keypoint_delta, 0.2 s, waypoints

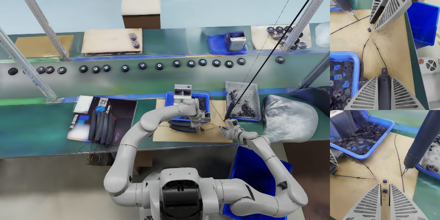R 378 1320 582, -23 80 56, 93 1 37, 20. L 216 1308 573, 25 97 -3, -10 -1 -99, 29. Camera 1341, -2 87 49, 100 2 0

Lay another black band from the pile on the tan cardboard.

R503493497496500499505500503 L499500499498501486502500516
